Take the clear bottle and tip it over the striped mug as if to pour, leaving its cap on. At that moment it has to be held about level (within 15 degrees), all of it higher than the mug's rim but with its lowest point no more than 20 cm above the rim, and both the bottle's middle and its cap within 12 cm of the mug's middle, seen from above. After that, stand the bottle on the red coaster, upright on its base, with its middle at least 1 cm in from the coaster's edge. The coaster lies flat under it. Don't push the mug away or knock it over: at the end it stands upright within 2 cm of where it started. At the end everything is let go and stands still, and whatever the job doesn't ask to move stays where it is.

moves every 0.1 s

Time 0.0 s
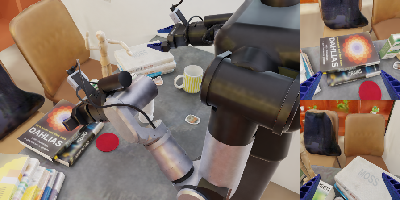C545 R502654495412526539540498592104e625646446 L444659400438559552564499577103e529653335

R501504492500496498500
R502509485500492495500
R504515477500488492500
R505518471500485491500
R504512481501490494500
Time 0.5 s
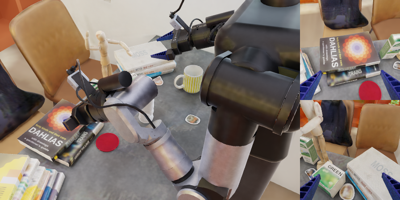C545 R503660485409536523523495597104e630641456 L444659400438559552564499577103e529653335

R504513482501490494500
R506518474500486491500
R504512483500490494500
R504512483500490494500
R507519476500485491500
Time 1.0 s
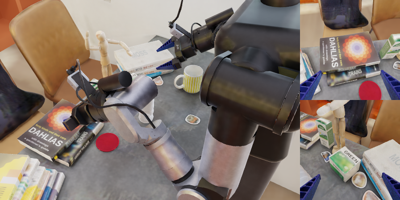C545 R506668474412547504501494600104e632633467 L444659400438559552564499577103e529653335

R509520473501483490500
R509517473501484490500
R507508472500484490500
R505501473500483490500
R501489470501483491500
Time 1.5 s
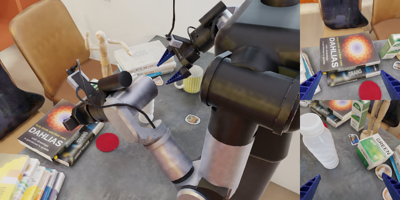C545 R510673459425563478470497595104e626623483 L444659400438559552564499577103e529653335

R499481466501484491500
R496476467500487494500
R495477472501490496500
R497487485501495498500
R498494495
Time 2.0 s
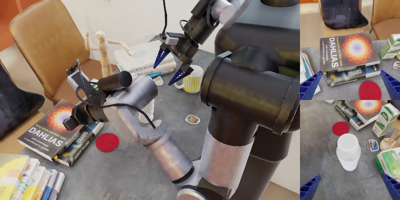C545 R508664447436569467454499589104e612621491 L444659400438559552564499577103e529653335

hold
hold
hold
R495508495
R489516491
R484522488
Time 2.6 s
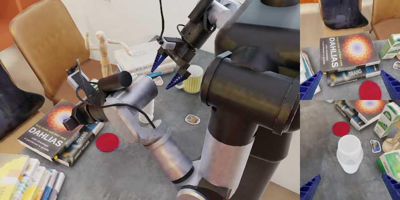C545 R505668444436569467454499589104e609624489 L444659400438559552564499577103e529653335

R481525487
R487519491
R486518491
R479522490
R485518491
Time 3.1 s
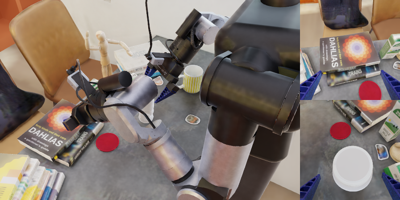C545 R497679439436569467454500589104e601633483 L444659400438559552564499577103e529653335

R489514494
R487513494
R490511495499499500481
R493507497499500500481
R497504499500500500460
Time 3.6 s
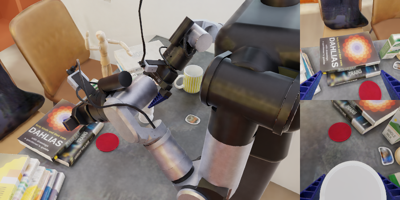C545 R492684437436569466453501588086e597636480 L444659400438559552564499577103e529653335

R499501499500500500460
R499500501501500500460
R500500501501500500460
R500501500500500500460
R500501500500500500460
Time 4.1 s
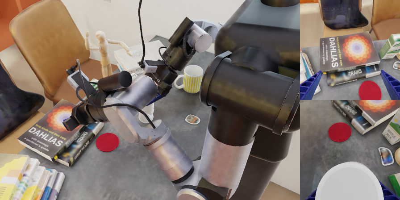C545 R492684437436569466453500588056e597636480 L444659400438559552564499577103e529653335

R501491501
R502481501
R505463506
R511453511
R513458513
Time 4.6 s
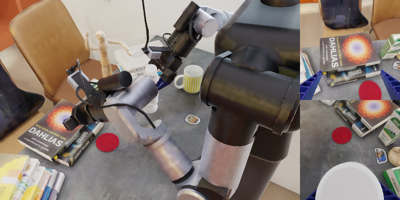C545 R496670439437570466453501588056e597631485 L444659400438559552564499577103e529653335

R514469513
R508485508
R501496504
hold
hold
R506502507500505500490
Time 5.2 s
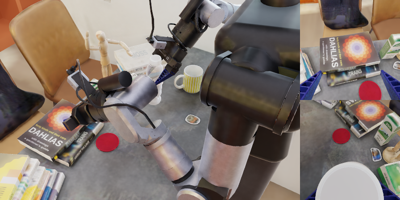C545 R499664442436569467455500589056e601627488 L444659400438559552564499577103e529653335

R512505514499509500490
R518506516494511498490
R520505518490512496490
R517502516487511495490
R513500513485509495490
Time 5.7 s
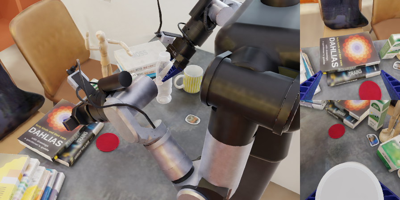C545 R508666449435568467472518594056e614626487 L444659400438559552564499577103e529653335

R511500513484508496490
R511500513484508496490
R511499513484508496490
R511498512484508497490
R511498512484508497490
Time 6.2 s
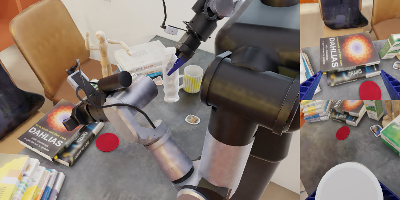C545 R514665453434560456487549586056e623623485 L444659400438559552564499577103e529653335

R511498512484507497490
R510497512484508498490
R510497510483508498490
R511496509483508499490
R510496510483508499490
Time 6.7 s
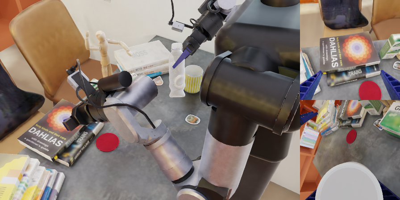C545 R520663457429547447499574567056e630624480 L444659400438559552564499577103e529653335

R510497509483507500490
R509496508483508500490
R508496508483508500490
R508496507483507501490
R509496508483507502490
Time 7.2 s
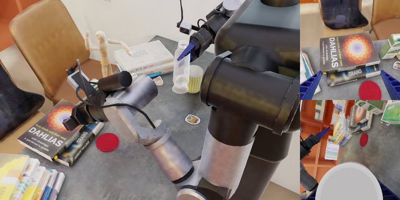C545 R524660460422528444504592540056e634629472 L444659400438559552564499577103e529653335

R510495508483508502490
R511493509484508502490
R512492510484507502490
R514490512483507503490
R515489512483508504490
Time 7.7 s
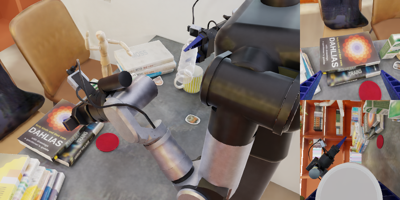C545 R530655465414506450502600508056e637632464 L444659400438559552564499577103e529653335

R513492511487507503490
R511493510490505503490
R506495506495503502490
R502500502
hold
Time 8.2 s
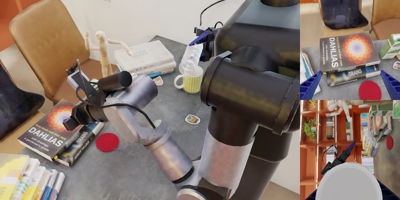C545 R534652467411497455499600496056e638633460 L444659400438559552564499577103e528653334

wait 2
R495501497504498499490 L498495497
R490502493508497497490 L496490494
R483502487513495497490 L493484490e478493480
R479504482516493496490 L493482489e474490474
R478503480517493496490 L492481488
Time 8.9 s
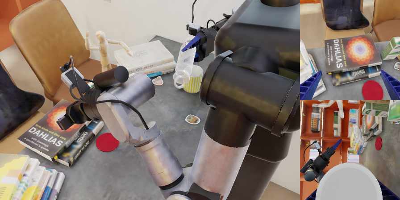C545 R526655463414513450505598518056e637632465 L442653396439560552564499577103e520650328

R479503479518493497490 L491479488
R480504479517492498490 L490477486
R479504479517492498490 L490476485e476487484
R480504479518493498490 L490476485e476485481
R481503477518493499490 L490477485
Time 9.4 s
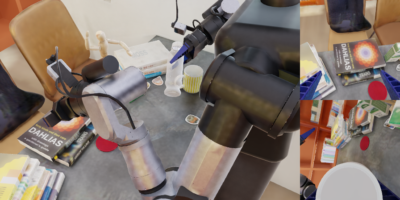C545 R516658453422535449506586550056e631629474 L437641389439560552564499577103e509644322

R481504477517492499490 L490477486
R481504477517492499490 L490478486
R480504478518493500490 L491480487e482481479
R481504477518492501490 L492482488e484478474
R481504477517492501490 L493486489
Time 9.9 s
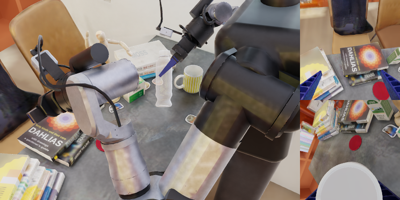C545 R506662443428553455500565576056e618629482 L433631383439559552564499577103e501636315

R480504478517492501490 L494488491
R480503478518492502490 L496492495e495487485
R479503478518493502490 L498497498e498487482
R480504478517493502490 L500502499
R479504479517492502490
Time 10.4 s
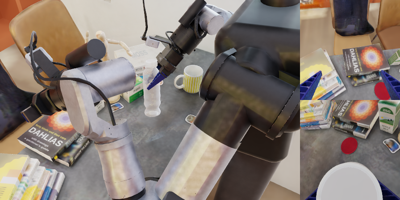C545 R495665433432565466488536593056e598633482 L432628381438559552564499577103e499632310

R479505480517493503490
R478505482517493503490 Le500490487
R477507480517492503490 Le500489485
R473507479517492504490 L500502498
R485505486509495502490 L500500500
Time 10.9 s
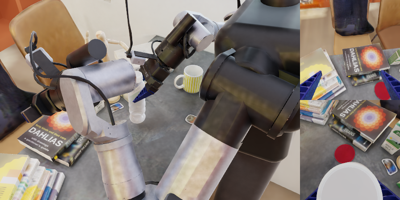C545 R483668424431569477475507597056e578636476 L432629381438559552564499577103e498629307

R484505488504497501490
R475508485504497501490 Le500491489
R471508480505495501490 Le500491489
R482506489504497500490
R481507490
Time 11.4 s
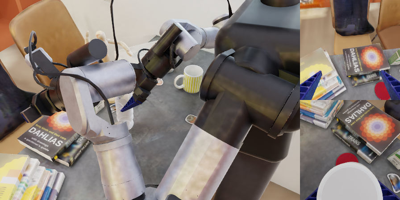C545 R472671417432569478470500595056e567635469 L432629381438559552564499577103e498628305

R474510486
R472510483
R481508490
R485509493 Le500494494
R485511493e487491497 Le500494494
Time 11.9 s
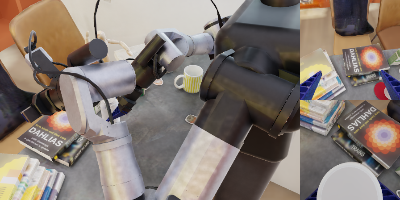C545 R461675410432569478470501595056e559635462 L432628381438559552564499577103e498627304

R486510492e486489499
R490507496
R494508497
R496509498
R497508499e496494504
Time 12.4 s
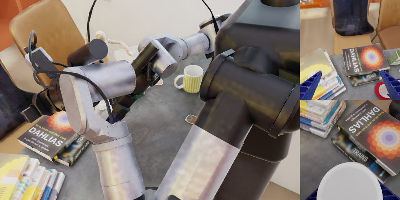C545 R457679408432570478470500595056e555632461 L432628381438559552564499577103e498626303

R497507499e495493505
R497505501
R499506501
R500506500
R500506499
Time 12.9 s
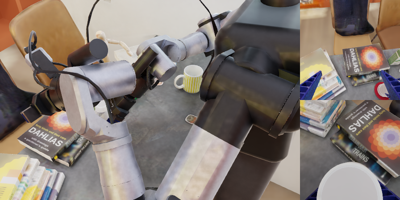C545 R456682408431570478470500595056e554631461 L432628381438559552564499577103e498626303

R500504500e497495505
Re497494505
R501502502
R501502501
R501502501
R501502501
R501502501
hold
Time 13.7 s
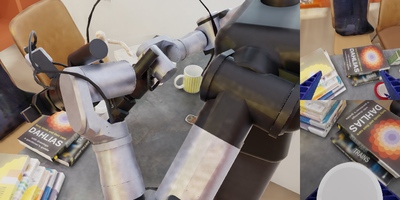C545 R456682408431569478469500595056e553630462 L432628381438559552564499577103e498626303

R500501501500500500521
R500501501500500500521
R500501501500500500516
R500498499
hold
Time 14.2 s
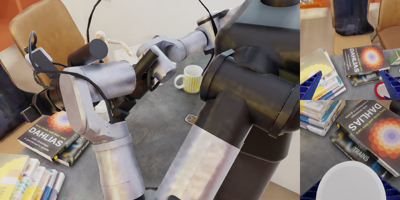C545 R456683408432570478469500595075e554630463 L432628381438559552564499577103e498626303

hold
hold
R507494502500500500528
R515489505500500500528
R525482508499500500515
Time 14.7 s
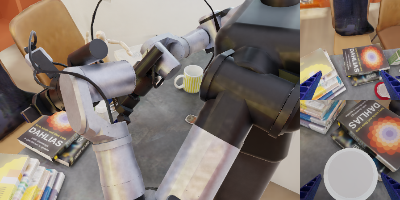C545 R461680410432570478470500595101e556630466 L432628381438559552564499577103e498626303

R532476509
R533475509
R532476507
R518486504
R504495499
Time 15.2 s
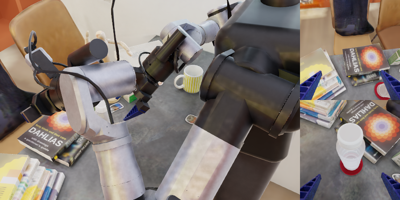C545 R474671414432570478470501595102e564629475 L432628381438559552564499577103e498626303

R500499500
hold
hold
hold
hold
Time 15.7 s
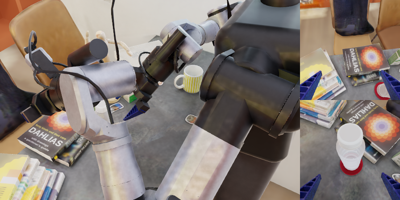C545 R474671414432570478470501595102e564629475 L432628381438559552564499577103e498626303

hold
hold
hold
hold
hold
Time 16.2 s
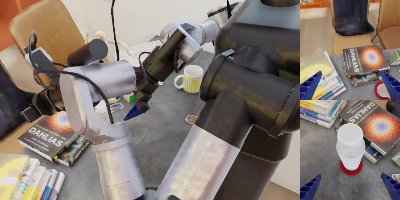C545 R474671414432570478470501595102e564629475 L432629381438559552564499577103e498626303

hold
hold
